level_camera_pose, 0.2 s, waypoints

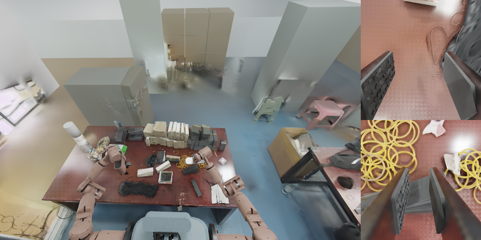R 86 1168 625, -4 93 37, 100 1 9, 19. L -461 1145 552, 5 100 2, 23 0 -97, 48. Camera 1249, -1 71 70, 100 2 0
R522792406496593537600501509019 L385786388505600502523500403048

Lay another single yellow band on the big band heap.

R535793400504593538600500491022
